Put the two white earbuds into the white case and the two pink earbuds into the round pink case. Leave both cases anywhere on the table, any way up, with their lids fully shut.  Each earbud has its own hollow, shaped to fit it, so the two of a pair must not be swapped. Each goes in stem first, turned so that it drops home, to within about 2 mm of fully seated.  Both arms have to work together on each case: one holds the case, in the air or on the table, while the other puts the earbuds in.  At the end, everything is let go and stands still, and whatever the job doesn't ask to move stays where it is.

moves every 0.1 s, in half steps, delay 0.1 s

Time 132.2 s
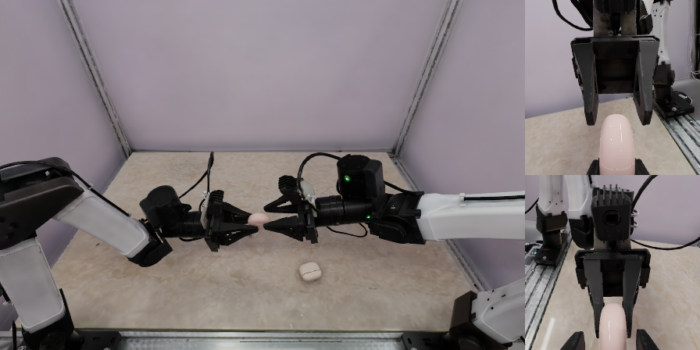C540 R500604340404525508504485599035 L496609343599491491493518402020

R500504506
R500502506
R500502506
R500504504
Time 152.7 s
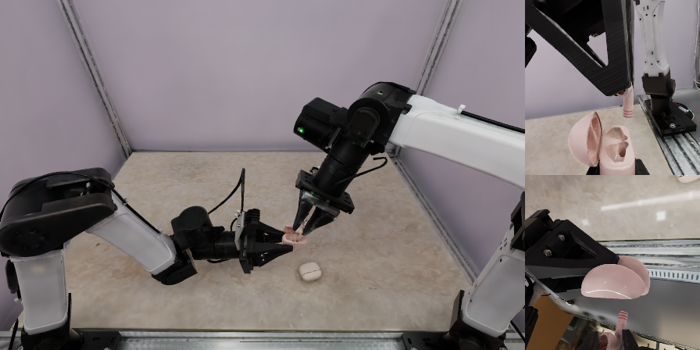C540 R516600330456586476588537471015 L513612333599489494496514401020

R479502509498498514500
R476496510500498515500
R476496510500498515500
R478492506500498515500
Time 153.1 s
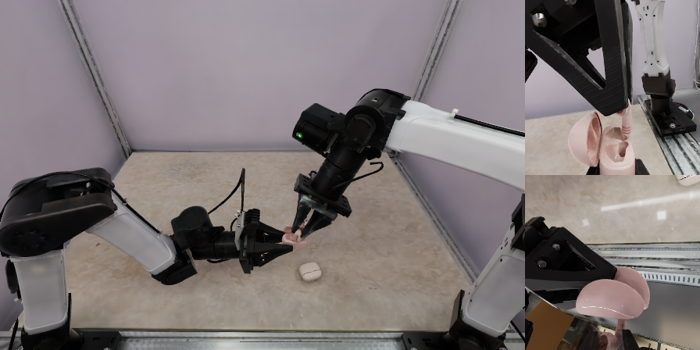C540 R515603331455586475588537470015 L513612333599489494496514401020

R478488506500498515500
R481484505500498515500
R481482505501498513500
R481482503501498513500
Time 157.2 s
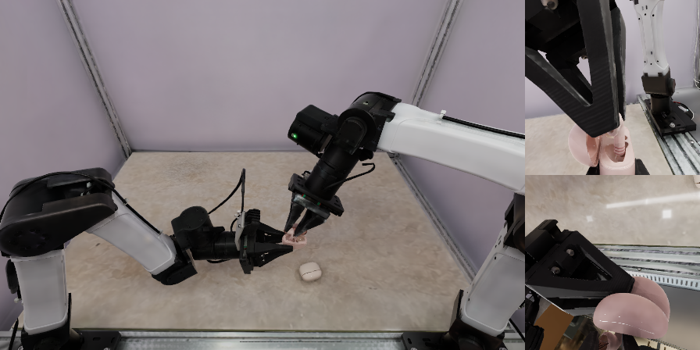C540 R512604332453584474587540472015 L513613333599489494496513401020

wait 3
R502500496
R505502493
R505502493
R502496494
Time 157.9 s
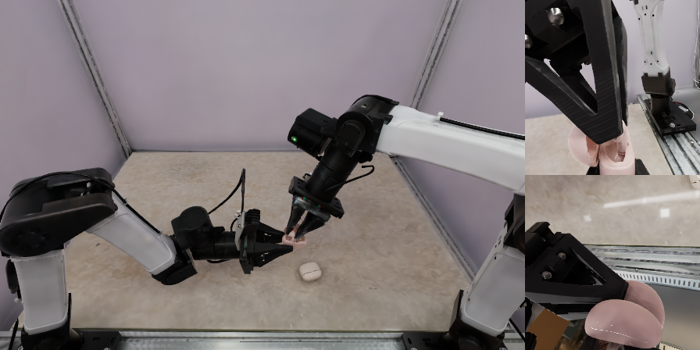C540 R513606332454585473588539472015 L513613333599489494496513401020

R502488496
R502486496 L500496500
R502488496 L500496500
R502490496 L500494500
R499492497 L500496500
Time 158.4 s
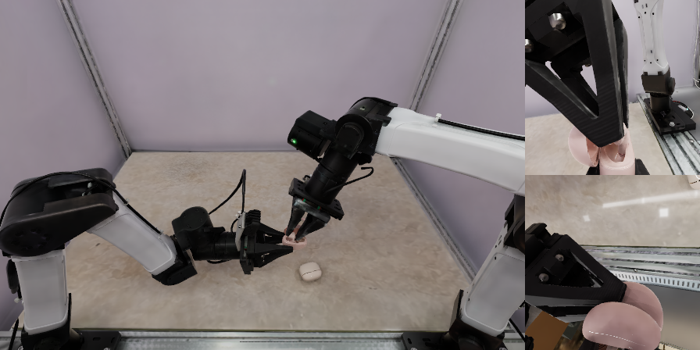C540 R513606332454585473588539472015 L513613333599490494496513401020

R499494497 L500496500
R498496499 L500496500
L500496500
R498496499 L500496500
R498496499
R498496499 L500496500
R498496499 L500496500
R498496499 L500496500
R498496499
R498496499
R498496499
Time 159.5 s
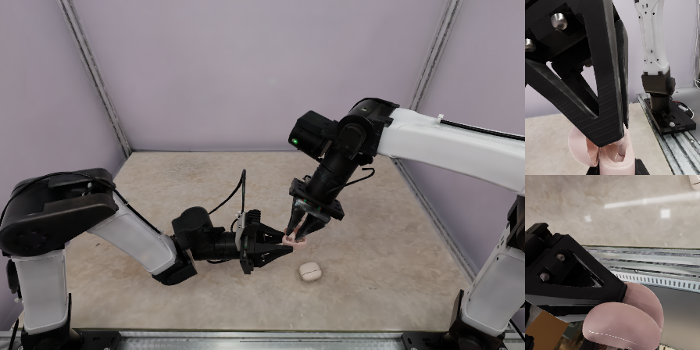C540 R513606332453584474587540472015 L513613333599490494496513401020

hold
hold
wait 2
R500498500500500500514
R500498500498500499509
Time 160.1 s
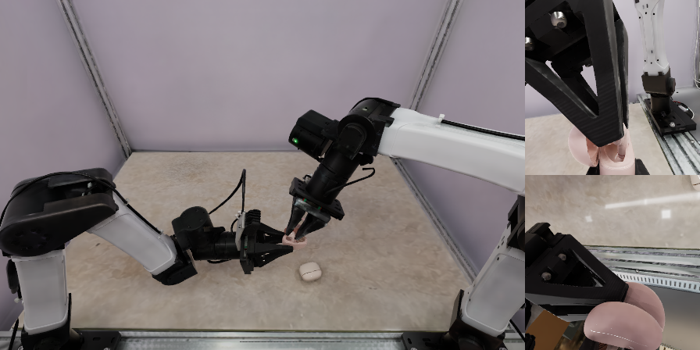C540 R513606332453584474587540472016 L513613333599490494496513401020

R500498500498500499506
hold
hold
hold
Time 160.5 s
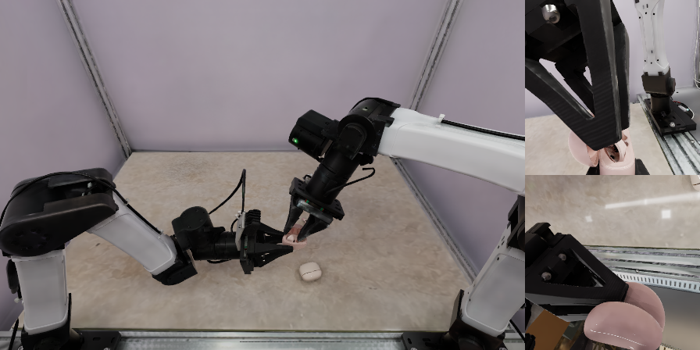C540 R513606332453584474587540472025 L513613333599490494496513401020

hold
hold
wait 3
R499504497
R498504499
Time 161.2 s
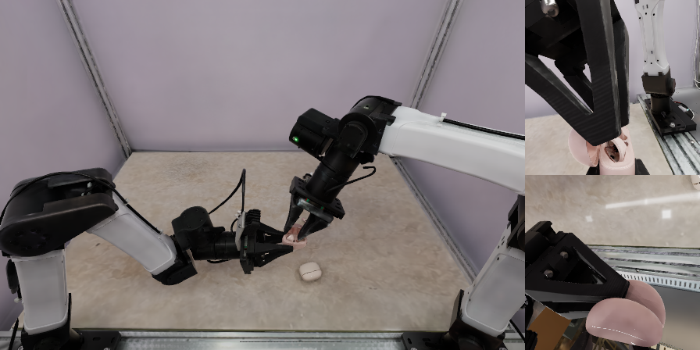C540 R513605332453584474587540472025 L513613333599489494496513401020

R498504499
R498504499
R498504499
R500504500
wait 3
R503490499
R504476500
R511456500 L497502501
R518440499503500499500
R531452498507500494500 L486510507
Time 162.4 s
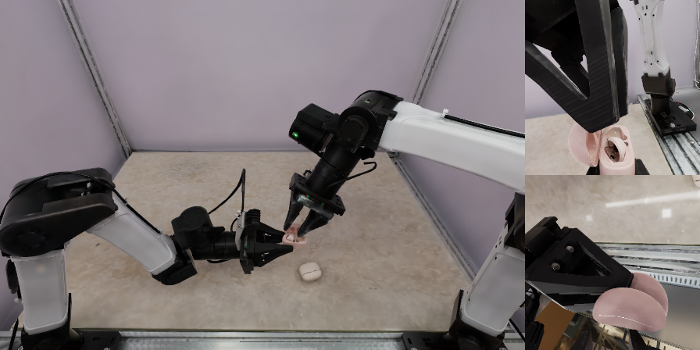C540 R513602332452584474587541472025 L513613333599489494496513401020

R547468496511500489500 L474520515
R564506497522500483500 L460520527
R581526499535500478500 L448524537499504502500
R591540500546500478500 L450502542497508503500
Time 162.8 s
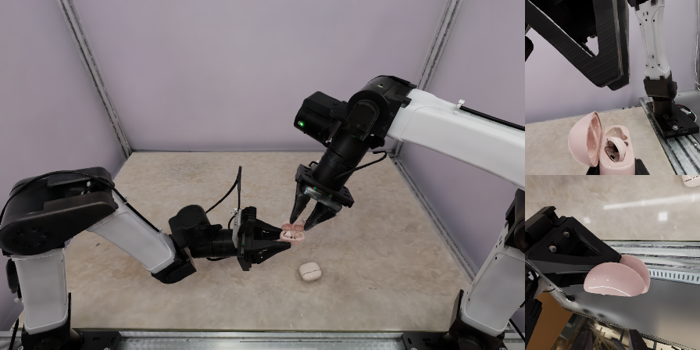C540 R517598331456586476589538474025 L511611335599487495497515401020

R591544506554498480500 L458474539495512502500
R559534514547498485500 L473472519493512501500
R550536521545498486500 L483454515493514501500
R546538526547498487500 L492448518490514502500
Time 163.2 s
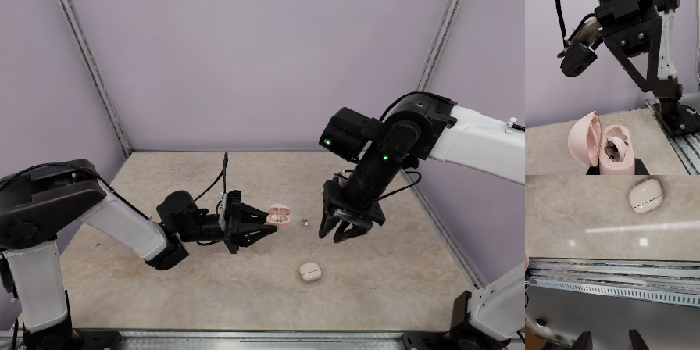C540 R530604329465593491592533482025 L505606341598484493496517402020

R547542522543500486500 L495456526489512506500
R545542528545498486500 L492448534489512506500
R537538540547500487500 L492450534486512507500
R530540543544500488500 L494462530485512509500
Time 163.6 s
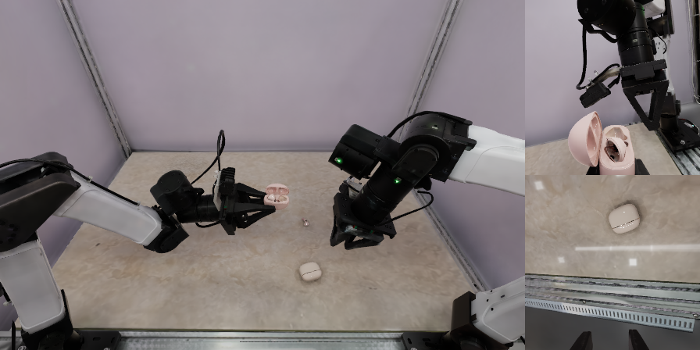C540 R537610329471596505595529488025 L504594344597480488491519402020

R518548560542500487500 L502466536485512509500
R506550578544500488500 L510470539485512509500
R500548582541500489500 L516478539485510509500
R492552590540500489500 L528494547483510510500
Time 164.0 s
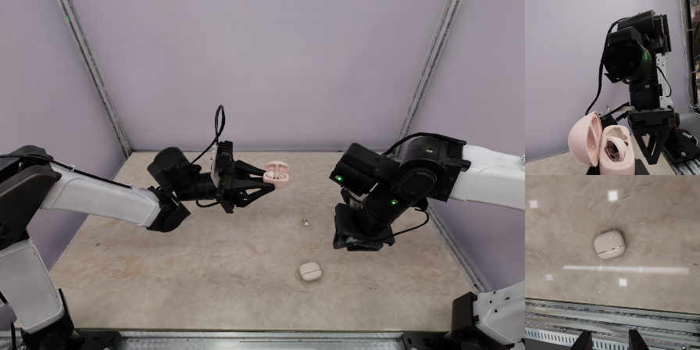C540 R539618334477596518597524494025 L504582348596478482487520403020

R491554598540500489500 L541516552482508512500
R489558604540500489500 L554530562479508513500
R489558604540500489500 L562544570479508515500
R488554606541500489500 L563548572479506515500
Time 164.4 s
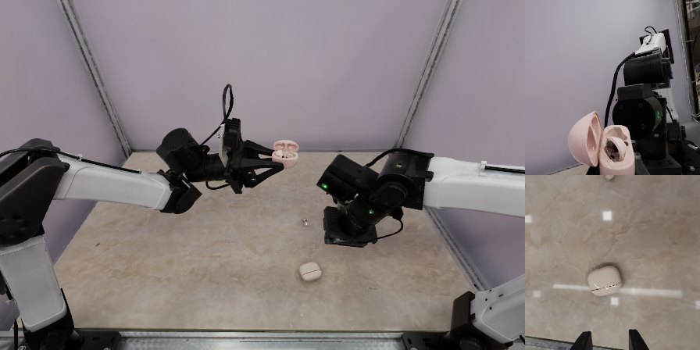C540 R538627344482594528598519498025 L510575353594475478483521404020

R488552606541500489500 L563548572481506514500
R491550605541502489500 L564552570481506514500
R491550605541502489500 L565556573482506512500
R491548605543502490500 L565560573482506512500
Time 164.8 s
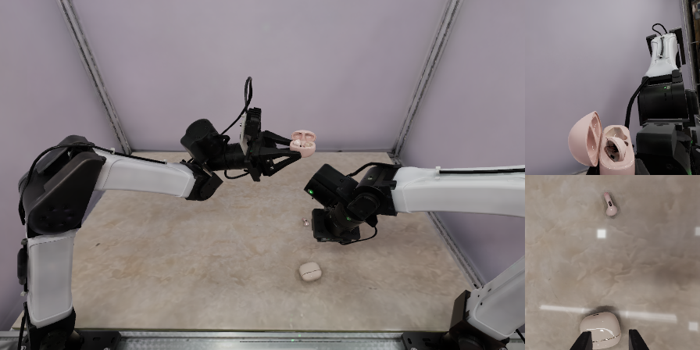C540 R535637355487591539599514502025 L519574361593474475480521404020

R492546601541502489500 L562568570481508514500
R494538595541502491500 L555570565481508514500
R496528585538502492500 L547570559481506514500
R499520575535504493500 L540568554481504514500
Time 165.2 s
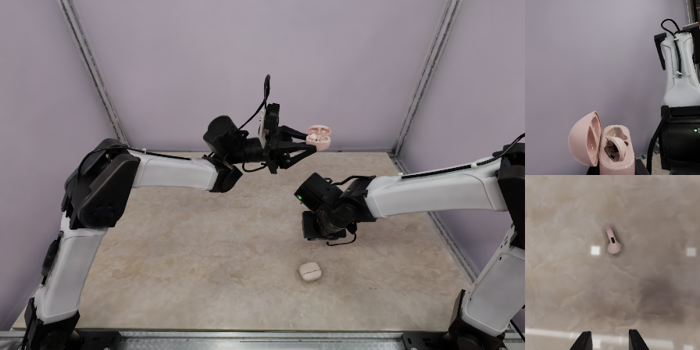C540 R533647366490587549600509505025 L528576368592472471477521405020

R503510560530504495500 L531566546481502514500
R506506552526506496500 L526564541481502514500
R509504545524506495500 L522564540483502515500
R513504542522506494500 L523564538483502515500
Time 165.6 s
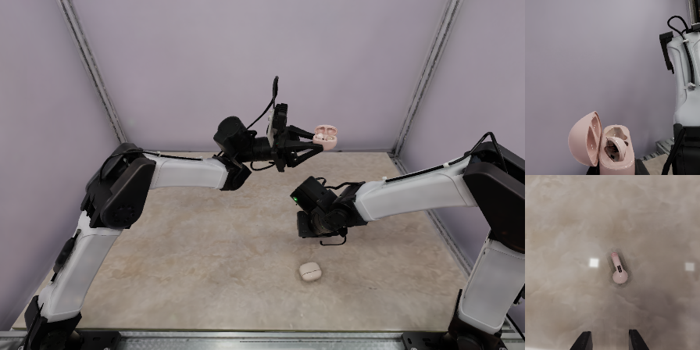C540 R531650373490583556599507507025 L532578371591471470475520405020

R512506538520506493500 L521564537483502515500
R513504536518506494500 L519566536482502516500
R514504534518508494500 L519566536483500515500
R514504534518508494500 L519566536483500515500
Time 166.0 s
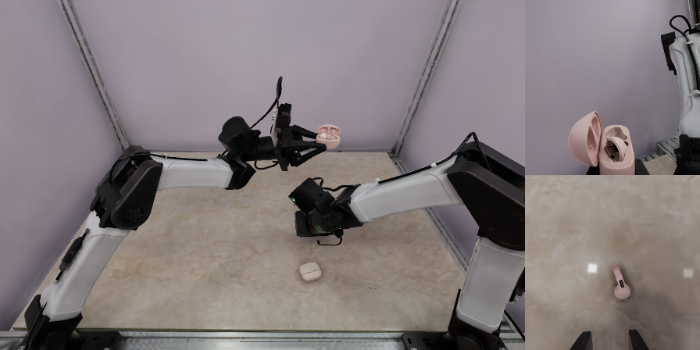C540 R530652376491581558600506508025 L534578373590471468473520406020

R514500530518508494500 L518564536483500515500
R514494528517508496500 L514564534483500515500
R516490524516508498500 L511562531482500516500
R515488521514508497500 L508558527483500515500
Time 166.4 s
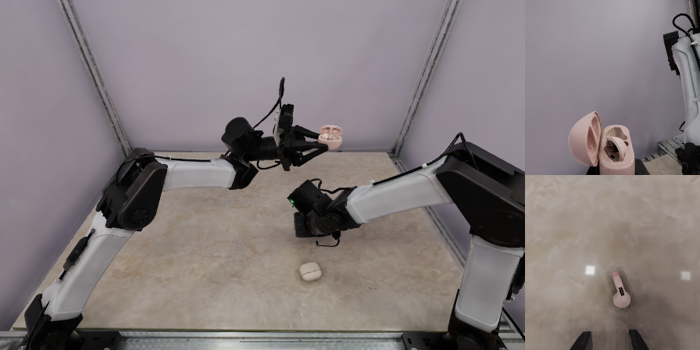C540 R530654377492580560600504508025 L535579374590471468473520406020

R516490520514508497500 L508558527483498515500
R516490518512508497500 L507558529483498515500
R515492515510506496500 L508554527486498513500
R516496509508506497500 L504540521489498511500
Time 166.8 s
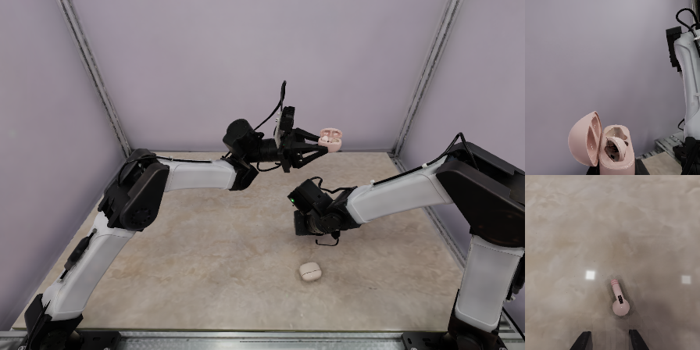C540 R531653379493578563600504507025 L535583375591473469472516405020

R509498504 L502518510493500506500
R504500500
L500488494
L499488493
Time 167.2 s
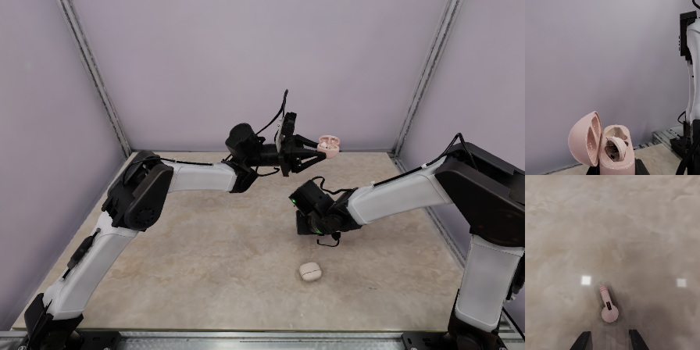C540 R533653380495576565600502505025 L536588378592476471472509404020

L500488494
L500488494
L500490494
L498492495
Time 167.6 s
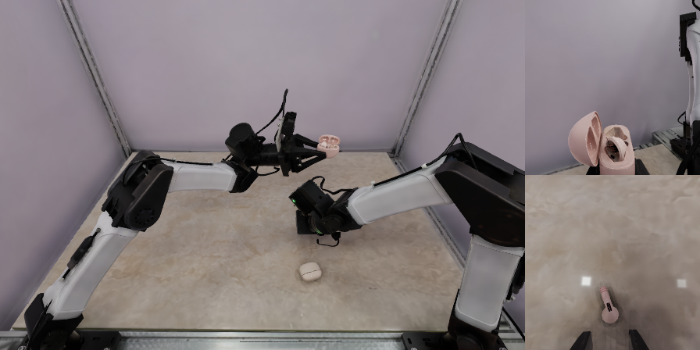C540 R533653380495576565600502505025 L536588378592475471472510404020

L497494497
L497494497
L499494497
R499504502 L499494497
R498510506 L498494499
R498518510 L498494499
R496526514497502501500 L498496499
R499528513 L498496499
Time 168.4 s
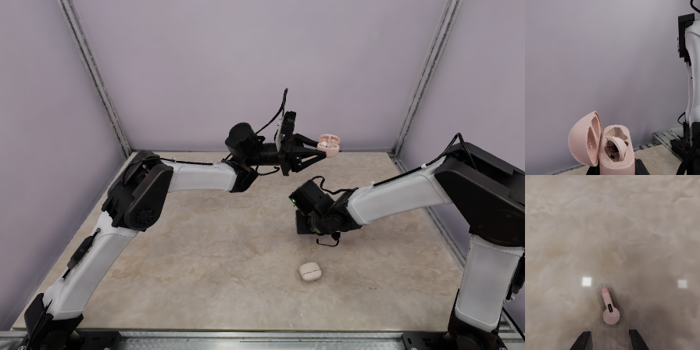C540 R532653381495575566600503504025 L536587378592475470472510405020

R498526514
R493518517
R490516518
R490514518
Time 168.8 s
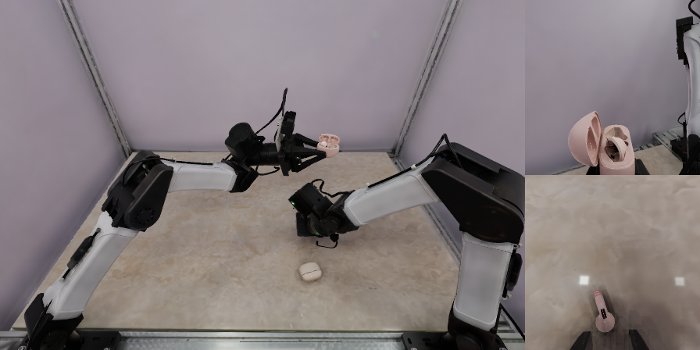C540 R533657381497576565600501503025 L536587378592475470472511405020

R490514518
R488514519
R489512517
R487508514
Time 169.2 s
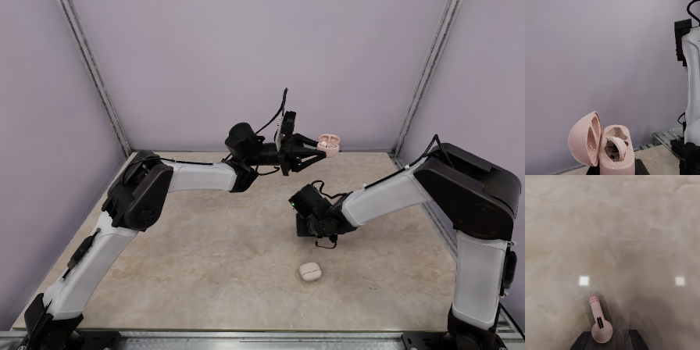C540 R534659383498576565600501502025 L536587378592475470472511405020

R486502512
R486500512
R486500512
R487500510
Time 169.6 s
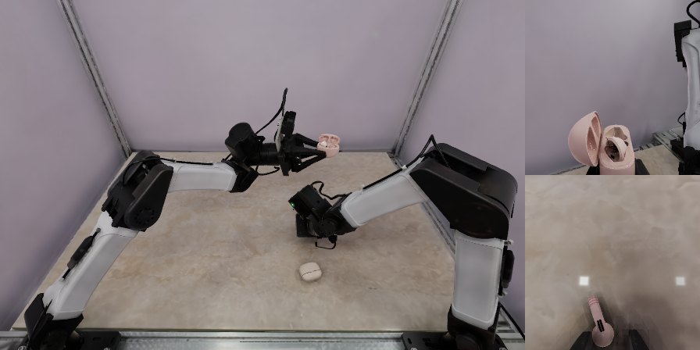C540 R534660383497576565600502502025 L536587378592475470472511405020

R489498511
R491498507
R494498504
R497498503
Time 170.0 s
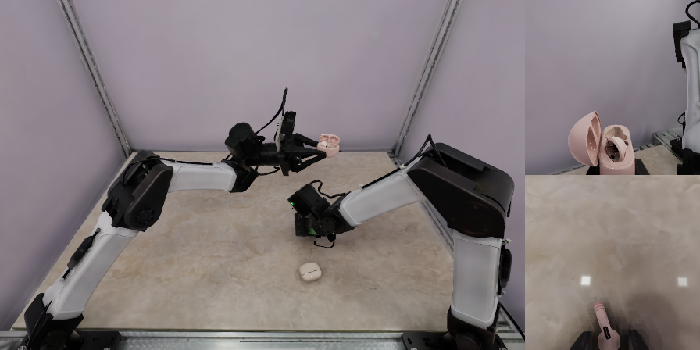C540 R532660384496576564600502503025 L536587378592475470472511405020

hold
hold
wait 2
R501500503502500501495
R503500503502498501495
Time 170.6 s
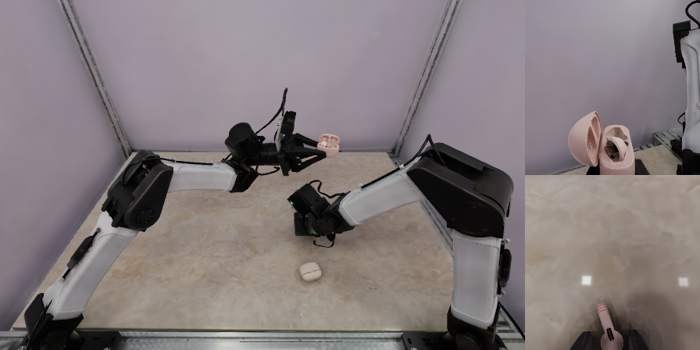C540 R532660384495576564600503504024 L536587378592475470472511405020

R503500503502498501494
R502502501500498500494
R503504497499498497494
R502504494499498497494
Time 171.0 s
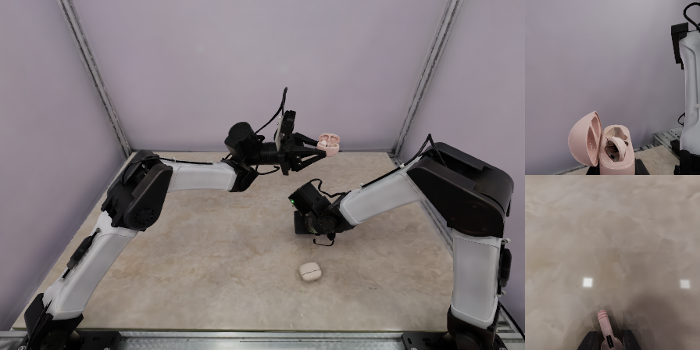C540 R532660385495576565600504504016 L536587378592475470472511405020

R502504494499498497495
R502504494498500499495
R502504494498500499495
R502504494498500499507
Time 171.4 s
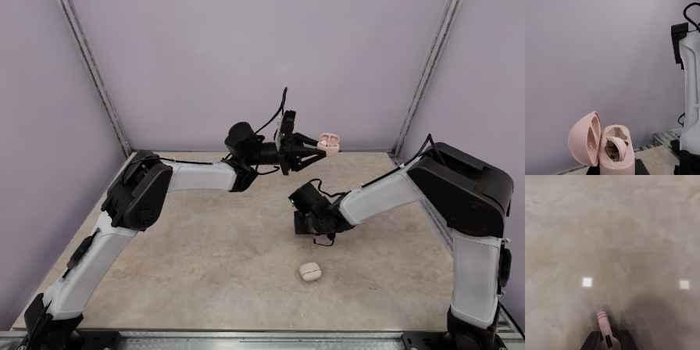C540 R532660385494576565600503505013 L536587378592475470472511405020

R502504494
R502504494
R502504494
R504504495
R504504495
R504504495498500499514
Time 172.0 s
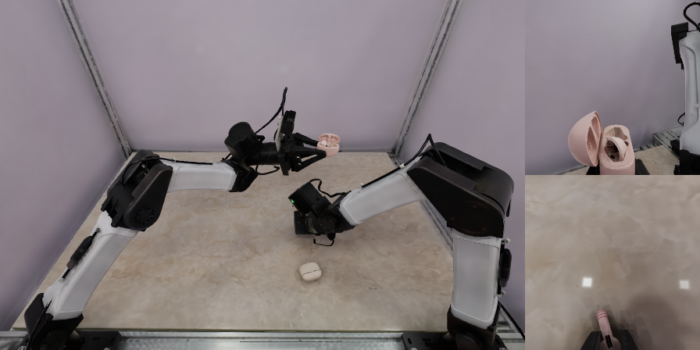C540 R532660385494576565600503505013 L536587378592475470472511405020

R502504494498500499509
R503504497498500499506
hold
hold
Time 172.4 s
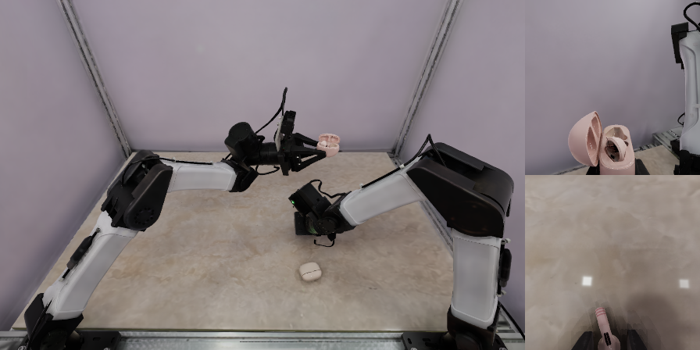C540 R532660385494576565600503505023 L536587378592475470472511405020

hold
hold
R501500498
R501502498500504500500
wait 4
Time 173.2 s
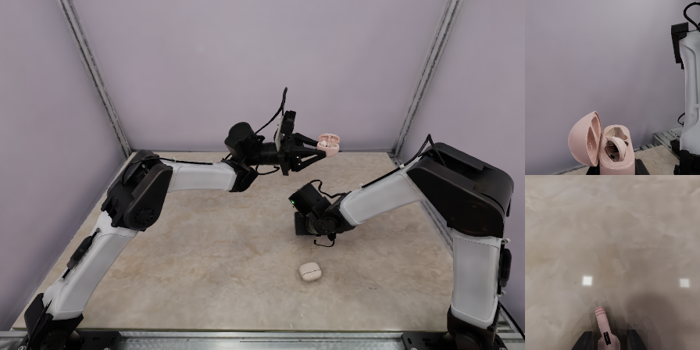C540 R532660385494576564600503505023 L536587378592475470472511405020

R501500498501504498495
R501500498501504498495
R498500499501502498494
R496500498501500498494
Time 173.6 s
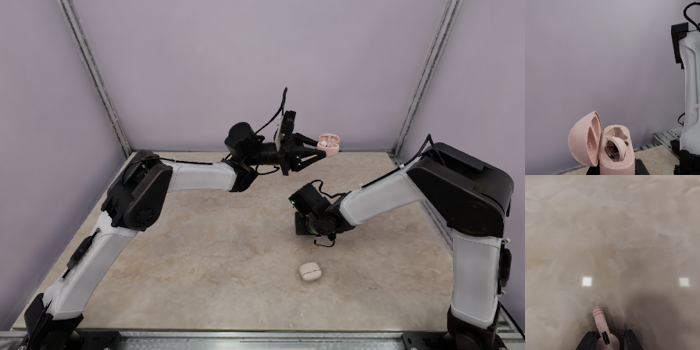C540 R533660385496576565600504503018 L536587378592475470472511405020

R496500498501500498494
R494500500501500498495
R494500500501500498495
R494500500501498498495
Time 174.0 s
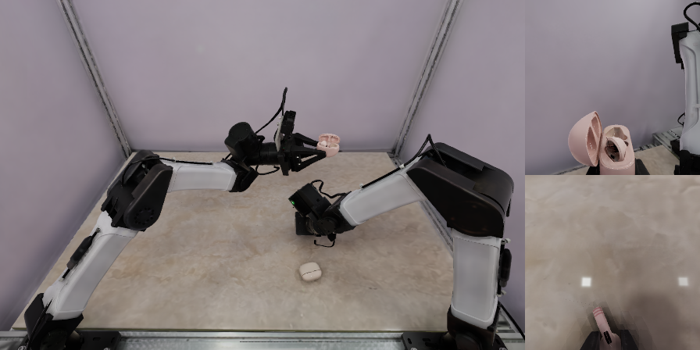C540 R533660385497576565600503502013 L536587378592475470472511405020

R494500500500498500495
R494500500500498500507
R494500500
R496500500
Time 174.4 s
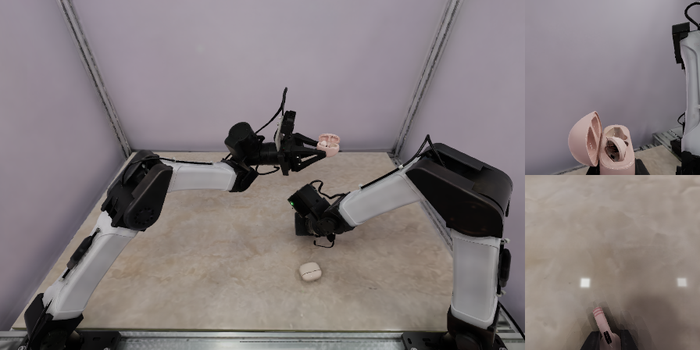C540 R533660385497576565600502502013 L536587378592475470472511405020

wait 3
R500486500
R500472500
R502452496498498499500 L501502503
R503430493499496497500 L501502503
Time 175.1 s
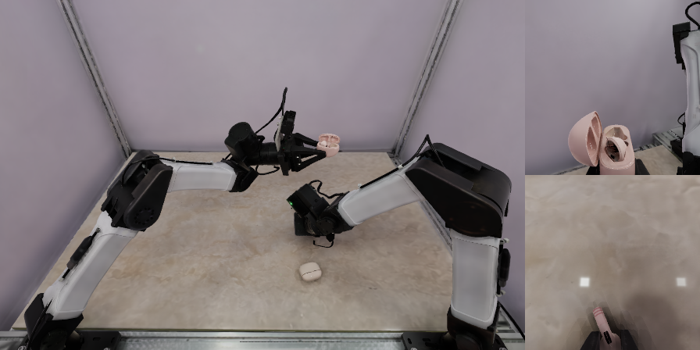C540 R533660384498576565600501502013 L536587378592475470472511405020

R508416482499486491500 L499506508
R511406474500480485500 L498508514
R516410463499470476500 L498512521
R522422453496464468500 L497514527
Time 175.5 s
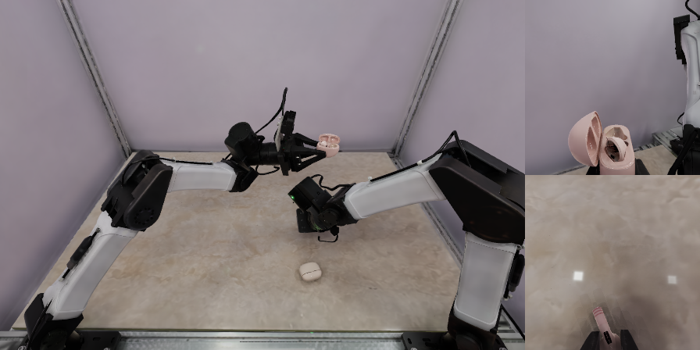C540 R534653381499578562600495507013 L536587378592475470472511405020

R528430449497462462500 L496520535
R533434447496460459500 L498530540500500500500
R535436448496460457500 L502550542
R538436451497462455500 L503560540
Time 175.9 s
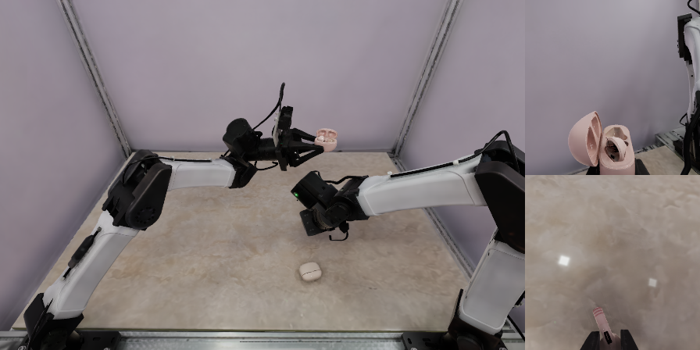C540 R537645373501581559595480526013 L534585380592474469472514405020

R537434453497462455500 L503562538
R536432456499462456500 L502556536
R533430462499462456500 L503552534
R531428468499462456500 L502552531
